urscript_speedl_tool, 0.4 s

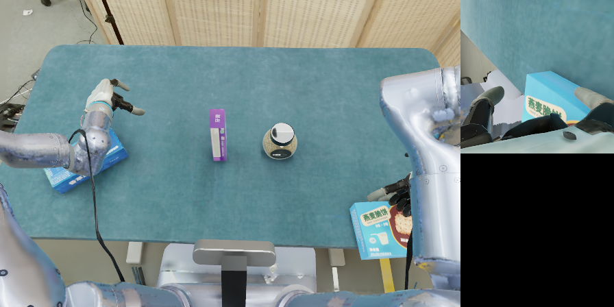R 365 778 267, -77 64 -3, 63 76 18, 84, tips 2 84 126, -9 154 135, -17 81 89, -32 82 77, -48 76 69. L -283 719 539, 70 57 43, -56 6 83, 89, tips 15 75 133, 27 155 141, 39 79 103, 47 79 80, 66 76 77. Camera 849, -1 89 46, 100 1 0

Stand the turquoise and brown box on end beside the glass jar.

speedl(in_tool([-0.010, -0.002, -0.002, 0.01, 0.03, 0.03]), a=5) # right
rq_move(34) # right
set_thumb([0.000, 0.000, 0.000]) # right
set_index([0.000, 0.000, 0.000]) # right
set_middle([0.000, 0.000, 0.000]) # right
set_ring([0.000, 0.000, 0.000]) # right
set_little([0.000, 0.000, 0.000]) # right
speedl(in_tool([0.000, 0.000, 0.000, 0.00, 0.00, 0.00]), a=5) # left
rq_move(19) # left
set_thumb([0.000, 0.000, 0.000]) # left
set_index([0.000, 0.000, 0.000]) # left
set_middle([0.000, 0.000, 0.000]) # left
set_ring([0.000, 0.000, 0.000]) # left
set_little([0.000, 0.000, 0.000]) # left
